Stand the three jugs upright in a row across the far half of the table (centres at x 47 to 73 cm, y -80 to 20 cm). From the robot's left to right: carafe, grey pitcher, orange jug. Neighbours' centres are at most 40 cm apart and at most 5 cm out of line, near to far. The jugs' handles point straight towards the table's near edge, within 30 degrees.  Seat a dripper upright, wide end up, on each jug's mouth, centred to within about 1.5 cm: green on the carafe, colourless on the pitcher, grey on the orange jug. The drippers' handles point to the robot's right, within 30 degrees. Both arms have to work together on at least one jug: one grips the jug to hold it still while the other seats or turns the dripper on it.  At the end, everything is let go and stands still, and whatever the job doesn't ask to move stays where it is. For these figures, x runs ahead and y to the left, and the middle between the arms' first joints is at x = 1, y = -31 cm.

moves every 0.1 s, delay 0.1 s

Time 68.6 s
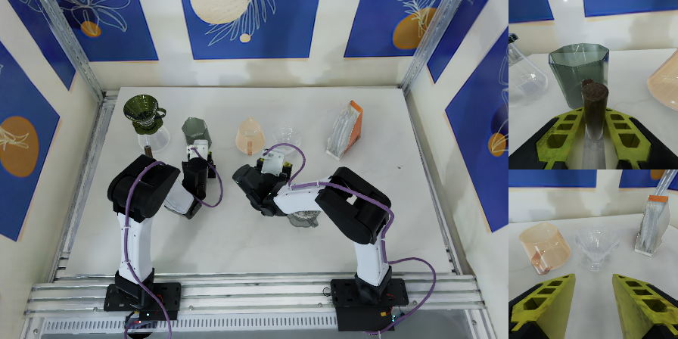C559 R516723391527537589596495473049 L454732407496531595600505502018

R506513516503503503500
R507505515505502504500
R504500515505501503500
R503500515503500502500
R501502515
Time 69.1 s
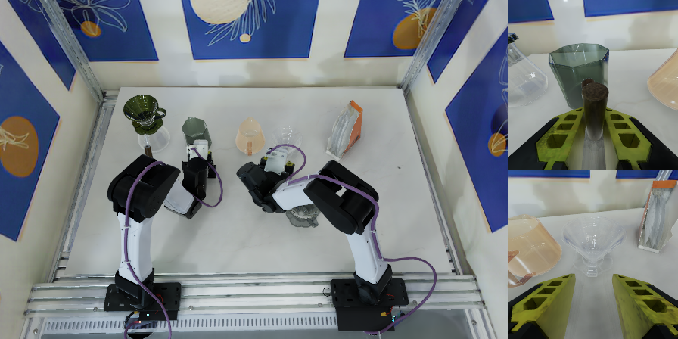C559 R520730397531537588595497468049 L454732407496531595600505502018

R500501514
R498499512
R496497511
R495496509502498501492
R495495508502499501492
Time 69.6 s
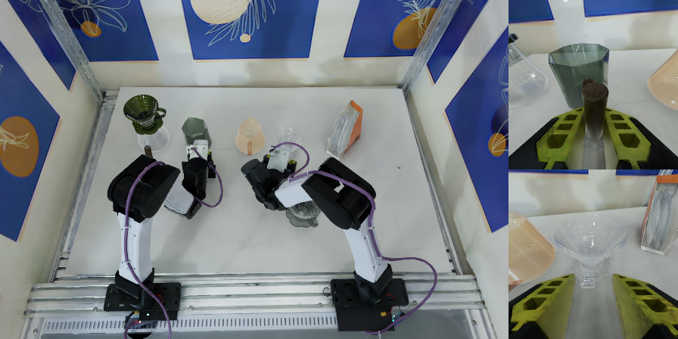C559 R521732400531537588595496468047 L454732407496531595600505502018

R495494507502499501487
R495494506501499501491
R495494506501499501483
R495494506501499501487
R495494506501499501473
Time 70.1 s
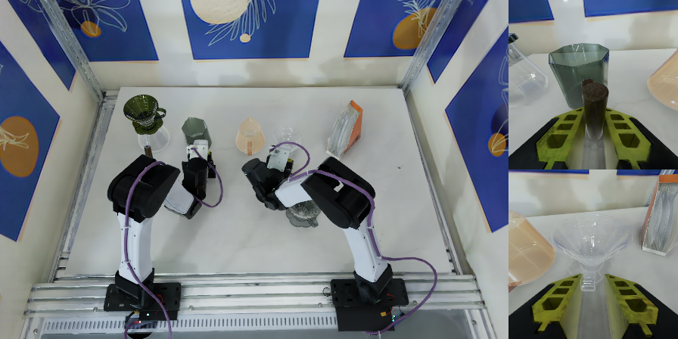C559 R521732401530537588595496469021 L454732407496531595600505502018

R495494506502499501479
R496494504502500501488
R497494503502500501488
R498495502502501502488
R499492501
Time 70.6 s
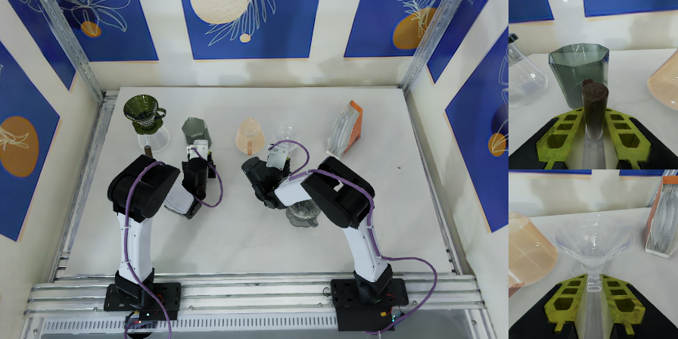C559 R520731402529537588595496470014 L454732407496531595600505502018

R499489499
R500483499
R500477498
R501466498
R501455497
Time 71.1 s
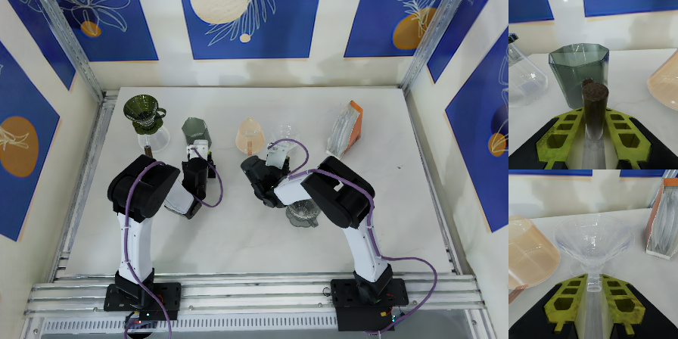C559 R520730402530537588595496470014 L454732407496531595600505502018

R501459497
R501469497
R503484496
R504491495
R503490495
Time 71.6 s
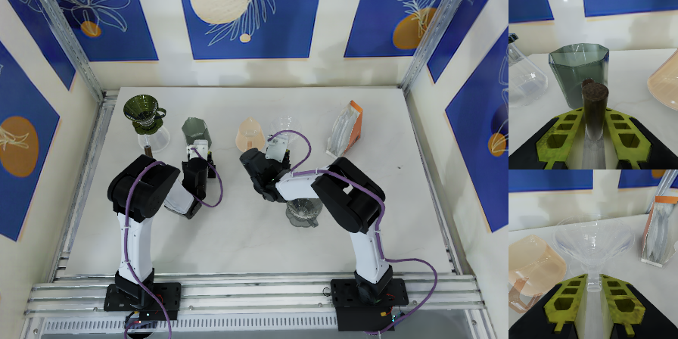C559 R519722403529536589595498470014 L453732407496531595600505502018

R503490496
R502489496
R501489498
R501494498
R502499499
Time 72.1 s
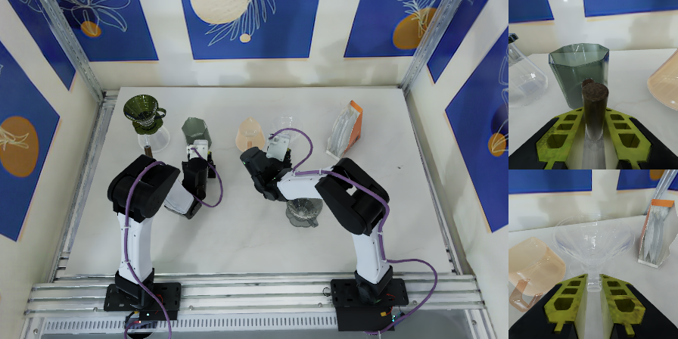C559 R520719402529537588595498469014 L453732407496531595600505502018

R502502499
R502501500
R502501499
hold
hold
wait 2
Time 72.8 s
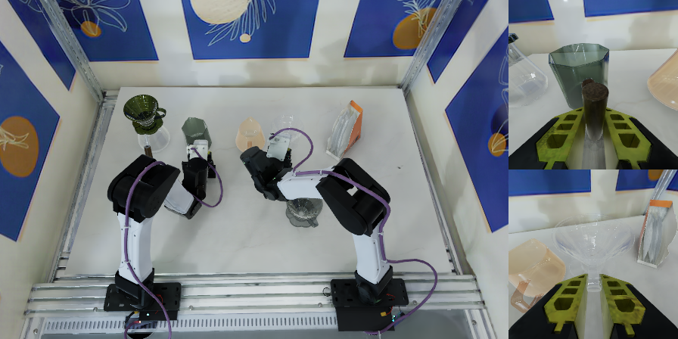C559 R520719402530536588595498469014 L453732407496531595600505502018

hold
hold
hold
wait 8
R502490499500494500490
R506480498500489500490
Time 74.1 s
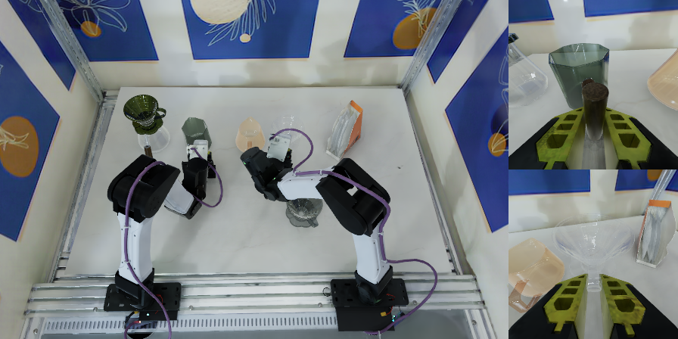C559 R521719402530536588595497468014 L453732407496531595600505502018

R501465502500481500490
R492451510501475502490
R476452518502471503490
R464460520501468502490
R453474521499466500490
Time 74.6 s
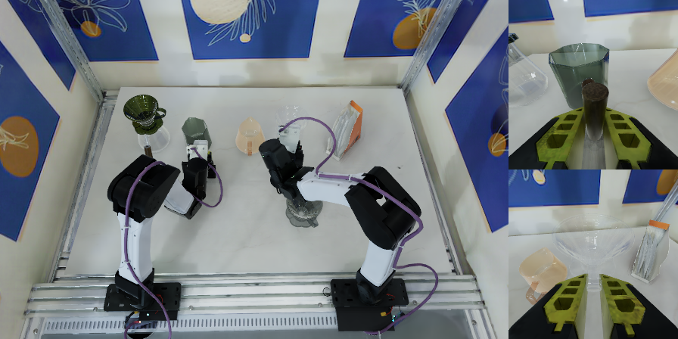C559 R523706402512537592599497489014 L453732407496531595600505502018

R446477523500465500490
R442473525501465502490
R440477524502465502490
R440486522501465501490
R440496519500464500490
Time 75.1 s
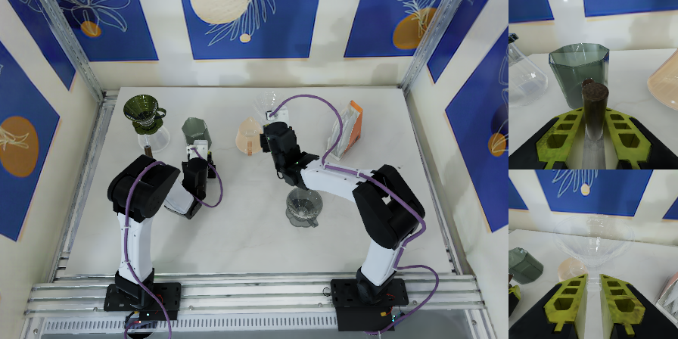C559 R510699409484537591598498518014 L453732407496531595600505502018

R441498517500464500490
R441496515500464500490
R441494513501464500490
R442494510501464501490
R443497507501463501490
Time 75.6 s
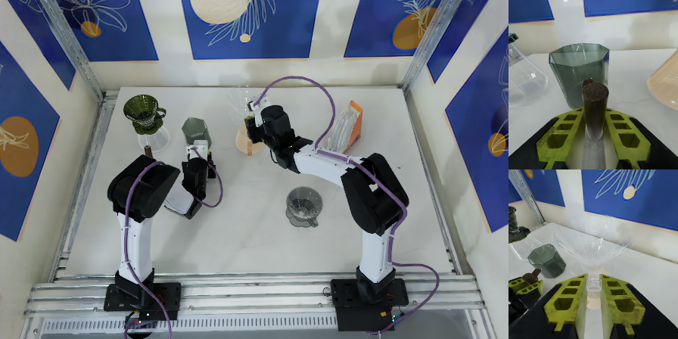C559 R494698416455539581587497549014 L453732407496531595600505502018

R445500505500463501490
R446502503500463500490
R447503501501463501490
R450504498501464501490
R454505495501466501490
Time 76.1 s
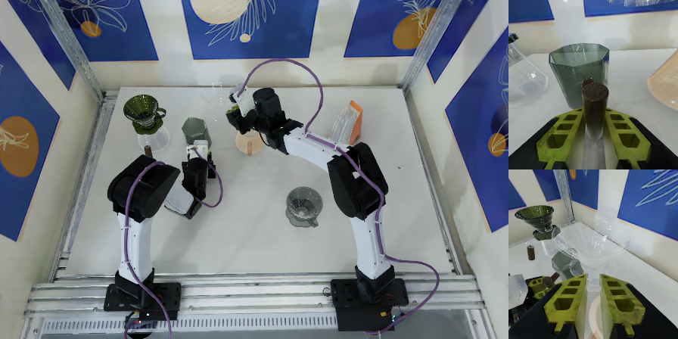C559 R477697421431539561565498576014 L453732407496531595600505502018

R466505493500473501490
R471506492500475501490
R474506492500477502490
R477505494500480502490
R480508494500481502490
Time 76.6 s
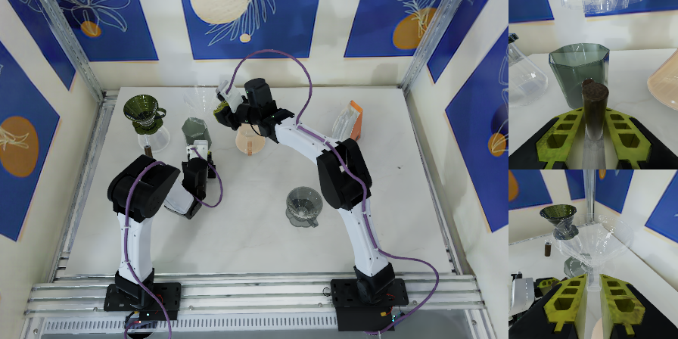C559 R467698421419539544547497588014 L453732407496531595600505502018

R483508493500482502490
R483508494500482503490
R487507494500485503490
R488508494500485503490
R489509494500485503490
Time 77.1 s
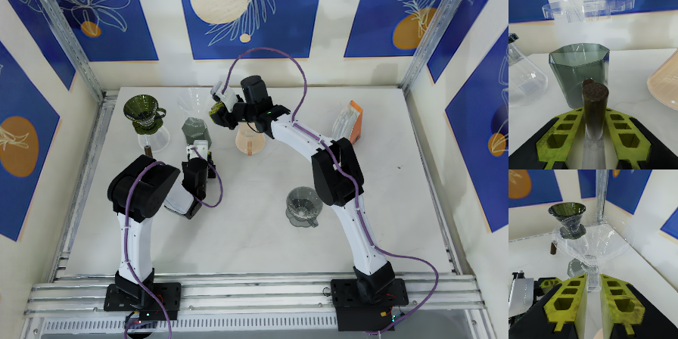C559 R463700421415540534536498593014 L453732407496531595600505502018

R488509494500484503490
R490509494500486503490
R492508493500488503490
R493505493500489503490
R493503494500490503490
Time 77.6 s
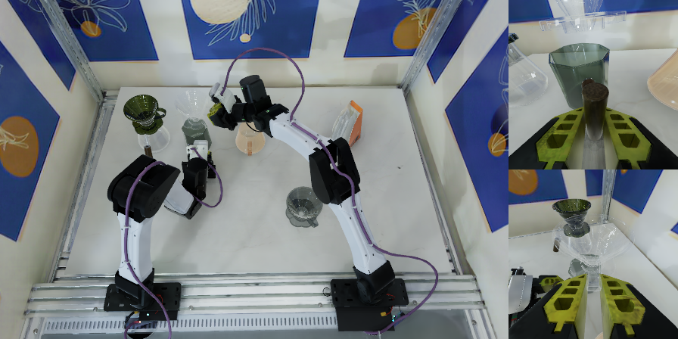C559 R462702421413540529531498595014 L453732407496531595600505502018

R494503495500490503490
R494503495500491504490
R495504495499492503490
R496502494499493503490
R496498495500495502490
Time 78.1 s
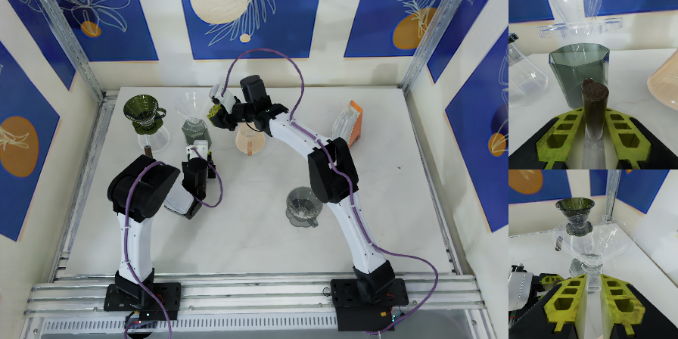C559 R461704420411539524526499597014 L453732407496531595600505502018

R497495496500496502490
R498494498
R499497499
R500502500
R501504500
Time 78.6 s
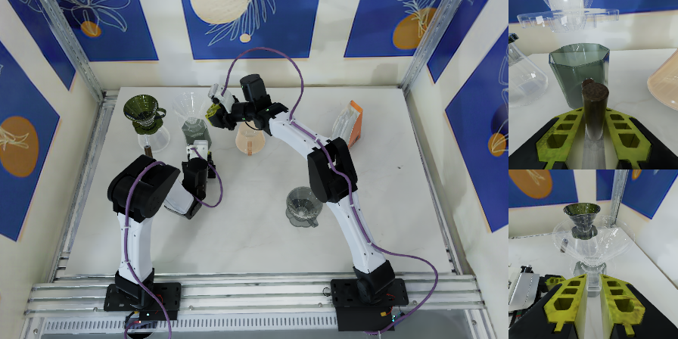C559 R460702419409537521522498598013 L453732407496531595600505502018

R501504501
R501504501
R501504500
R501503501
hold
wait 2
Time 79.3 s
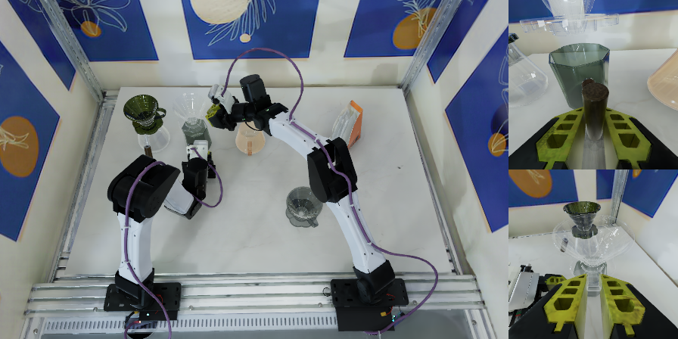C559 R460702419410538521522499598013 L453732407496531595600505502018

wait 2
R499504498501501499490
R498509495502500497490
R499509495502500497490
R499512496502500498490
R499513496
R498511497
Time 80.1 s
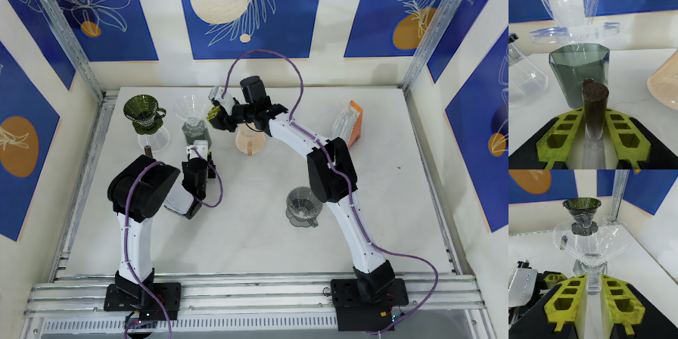C559 R461706418410540520522499598013 L453732407496531595600505502018

R497509498503501499490
R497506500504501500490
R497506500504501500490
R497507500504501500490
R497507499504500501490
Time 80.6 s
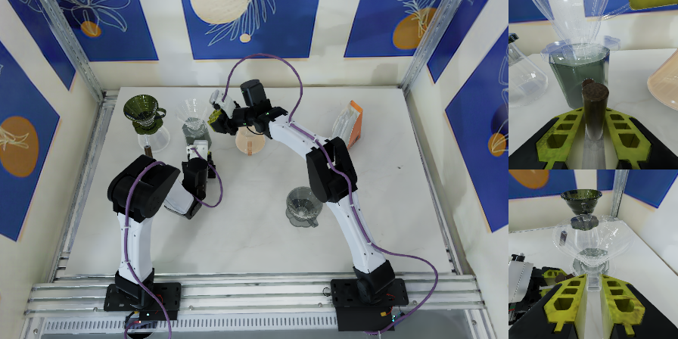C559 R461708418411540520522500598013 L453732407496531595600505502018

R497506499503500501490
R497505499
R496505498
R496505498
R496505498
R496505498
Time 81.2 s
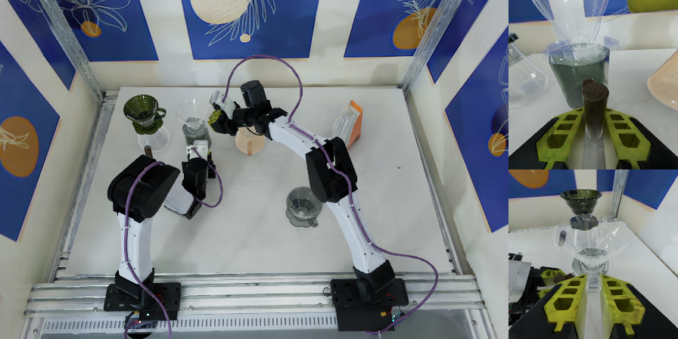C559 R461708419411539521522498597013 L453732407496531595600505502018

R498505498
R499504499
R499503499
R500503499
R500503499
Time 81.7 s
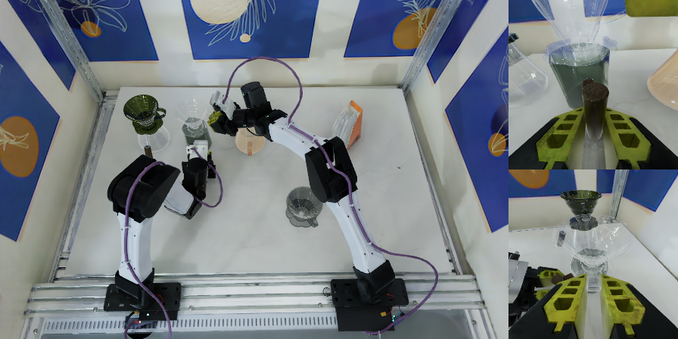C559 R461709419410538522522496597013 L453732407496531595600505503018

R500503499
R500503499
R500503499
R500503498
R500502498
R500503498
R500502498
R500502498
R500502498
R500502498
R500502499
R500502498
R500502499
R500502499
R500502497498500499490
R499502496497500500490
R499501495496500500490
R499501495495500500490
R500501495495500500490
R500501495495500500490
R500501495496500500490
R500501495496500500490
R500501495496500500490
R500500495496500500490
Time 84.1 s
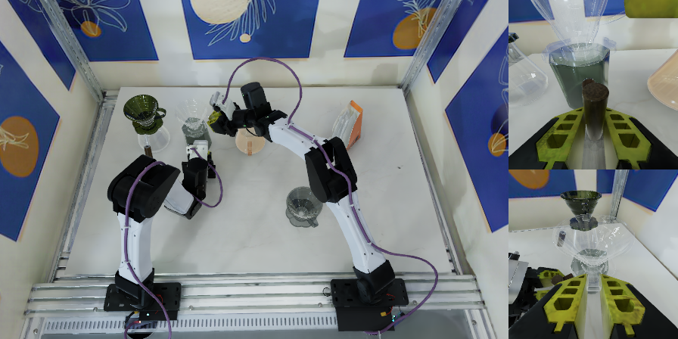C559 R460709419410538522522497597013 L453732407496531595600505503018

R500500496496500499490
R500501496497500499490
R500500497
R500500497
R500500497
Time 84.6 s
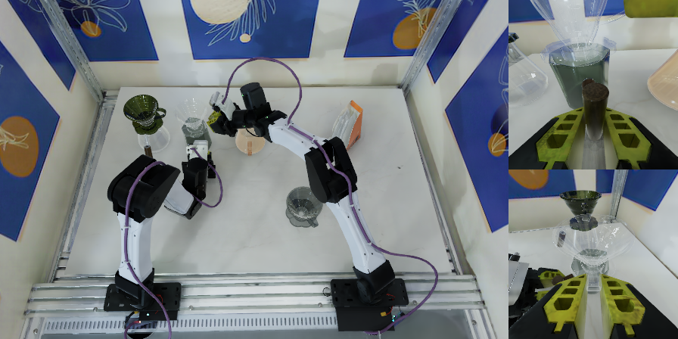C559 R460709418410538522523498597013 L453732407496531595600505503018

R501500498
hold
hold
hold
hold
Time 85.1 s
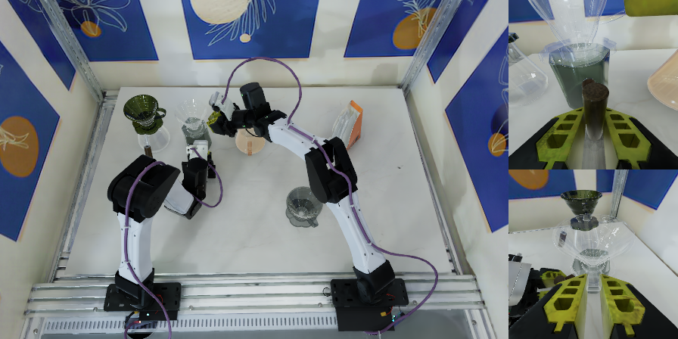C559 R460709418410539522523498597013 L453732407496531595600505503018

R501500500499500500536 L500499500500501500531
R501500500499500500536 L500499500500501500531
R500497502501499501526 L501498500501500500524
R497484508507499505500 L503487506506500498500
R496481510509500506500 L503484507508500497500
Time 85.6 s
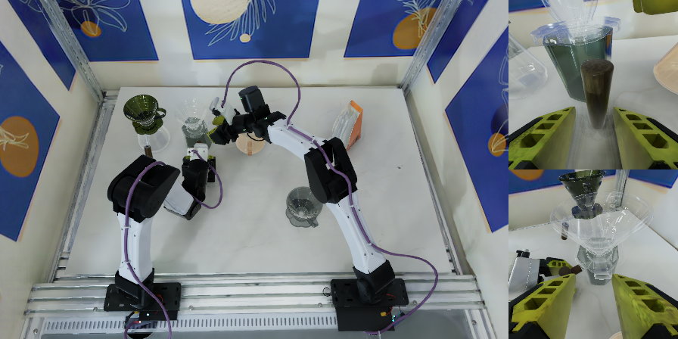C559 R461714415413545518523506597048 L452736405495538593600508502047

R496481510509500506500 L503484507507500497500
R496481510509500506500 L504484507507500497500
R497484508507500505500 L503487506506500498500
R503485505506499504500 L502487501505500498500
R508486502504499502500 L502489496504500499500
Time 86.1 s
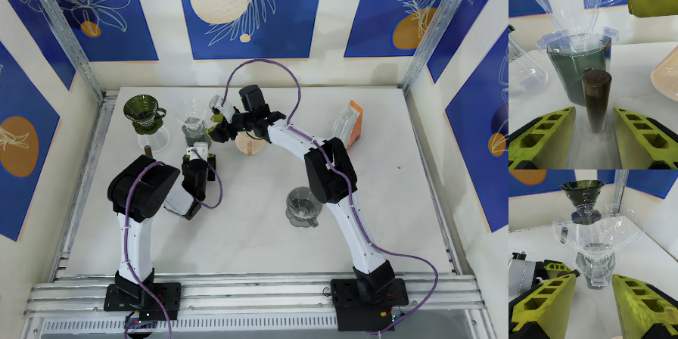C559 R460711416411541520523502597048 L453734406496534594600506502047

R518481497 L502489488
R528475494 L501487480
R531459495 L502477473
R527443496503500501500 L502465472
R530446492 L500460476
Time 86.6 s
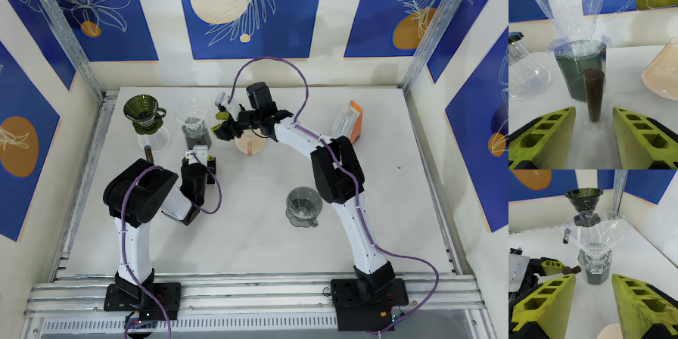C559 R466706416410539520523502597048 L454730401498532595600506500047

R534456488 L497464479499497501500
R540465487 L501483481494499501500
R545475487498499497500 L506502480489501502500
R543482487497499497500 L511515480486502502500
R542483486496499497500 L516517479485504501500
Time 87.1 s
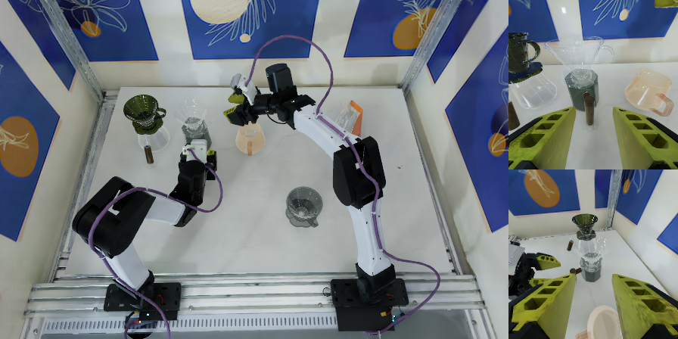C559 R478687415409536523523498597048 L457715396501528596600503498047

R541482484496498497500 L520510479486505500500
R539481483496498497500 L522504481488505498500
R541479483497498497500 L526500483488507497500
R541479482496498498500 L528499483487507497500
R539480482496498498500 L527499483487508497500
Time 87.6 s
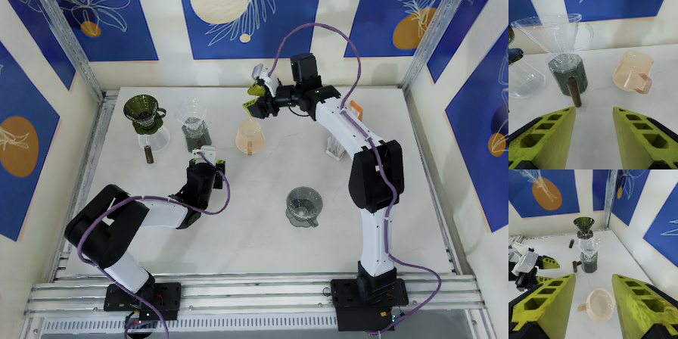C559 R494677414410536523524497597048 L466718389508542590599503489047

R540479481496498498500 L528499481486508497500
R539476481496498498500 L528500479486508497500
R537473481497498498500 L527500479486508497500
R537469481498498499500 L531498477484510496500
R536469479499497499500 L534497475483511496500
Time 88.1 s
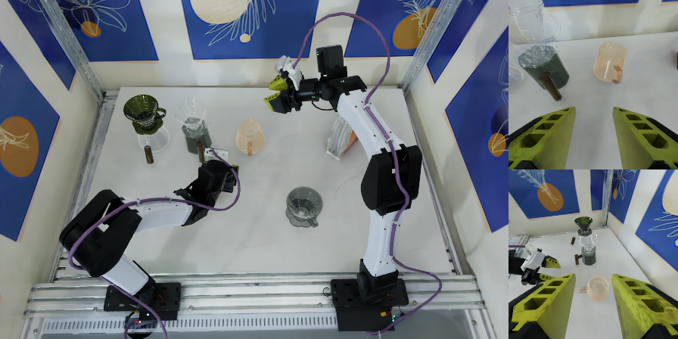C559 R508670412410538523525499597048 L477718384519553582598498478047

R532473479498497499540 L538495472481512495500
R527477480498497500540 L539495469480513496500
R517485480497497500526 L538496468479513496500
R509491482496497500506 L537498467478514497500
R504493484497497500500 L536501466477514497500
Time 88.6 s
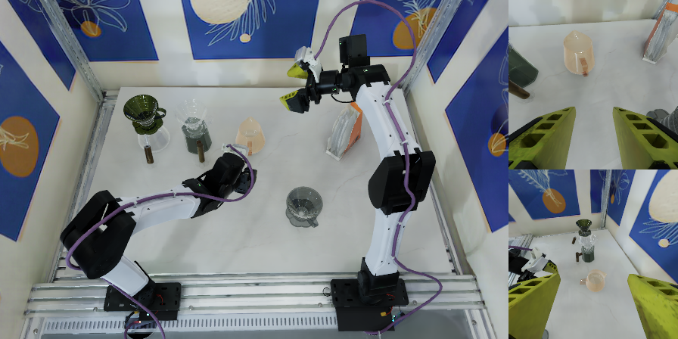C559 R517664411410538523524499597092 L493713377536564568592486464047

R503492486498498500500 L536505465476515498500
R503493487 L536510463475515500500
R503493488 L533512463475515501500
R503493489 L524511468479511501500
R503494492 L518510471481509501500
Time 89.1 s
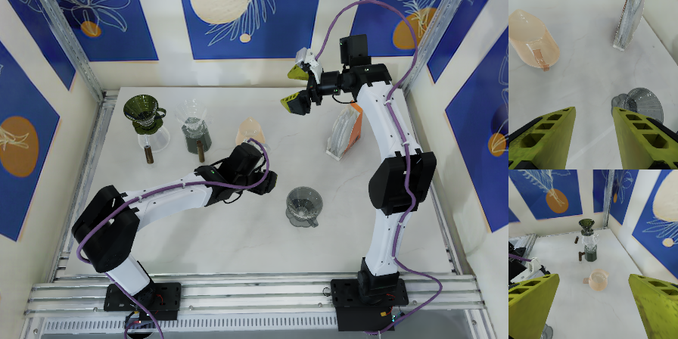C559 R517663409410538521523500597092 L507711371549573548584474453047

R502496496 L515509473483508502500
R501499499 L516507475484508502500
L514506477486507501500
R500502501 L509507480488505502500
L507507481489505502500
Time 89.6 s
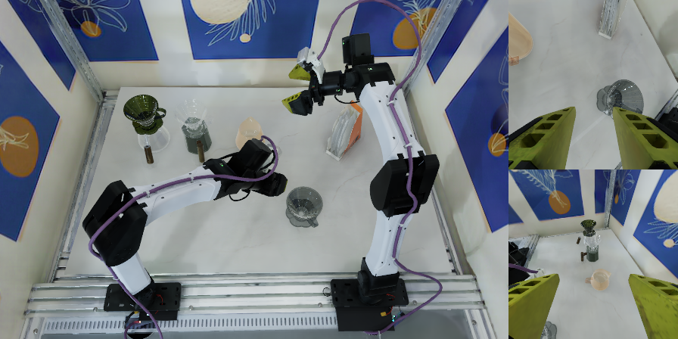C559 R518661407410538520522500598092 L514711366554577534579466449047

L507506482489504502500
L508505482489504502500
L508505483490504502500
L508506482490505502500
L505506484491504502500
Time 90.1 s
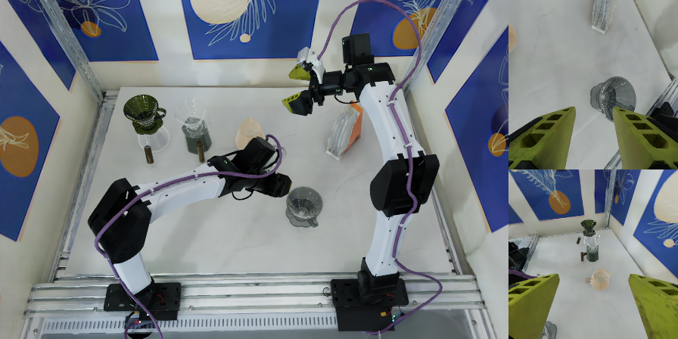C559 R518661407410538520522500598092 L517711364557578527576462448047

L502506485492503503500
L500506487493502503500
L500506488493501503500
L500506488493501503500
L500506488494501503500
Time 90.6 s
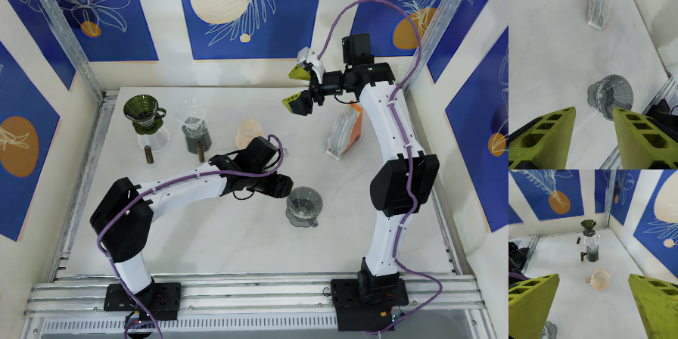C559 R518661407410538520522500598092 L518711363557578524576461447047

L499505490495501503500
L498504492496501502500
L498503496497500501500
hold
hold
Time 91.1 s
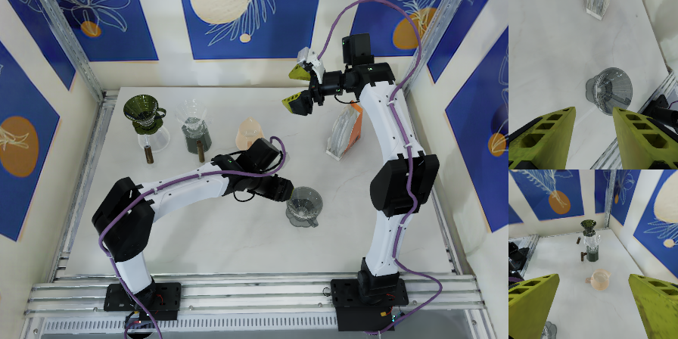C559 R518661407410538520522500598092 L518713360556581519576460449047

hold
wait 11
L508510503
L515520504
L520526505501499500500
L522524505
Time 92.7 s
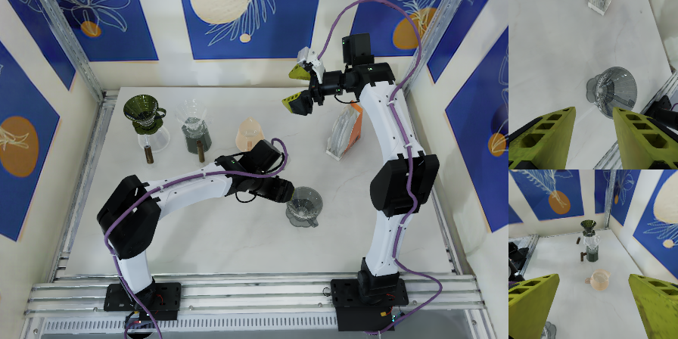C559 R518661407410538521522500598092 L519717360554582518577460450047

L521515506503498498500
L518509509504498497500
L516505510505498497500
L514502510505498498500
L513500509505498498500
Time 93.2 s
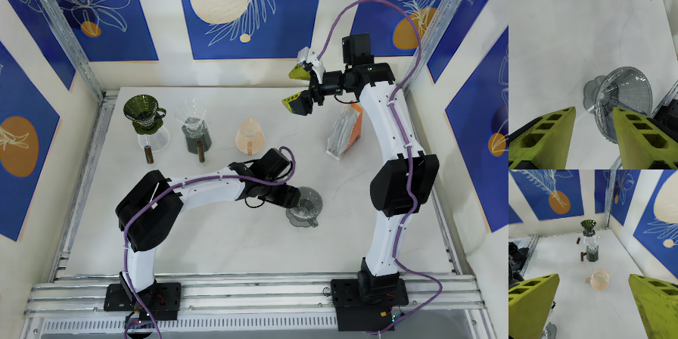C559 R518661407410538520522500598092 L525727361555582516577459450047

L511500508505499499500
L508499507505499499485
L506498506504499499485
L505497505504498500483
L505497505504498500491
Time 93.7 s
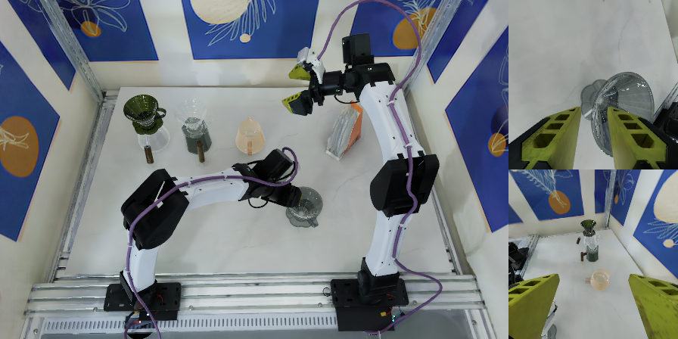C559 R518661407410538520522500598092 L527728361555581517576459450029

L504497505504499500483
L504498505504499500487
L503498504503499500481
L502499503502499500487
L501500502501499500495
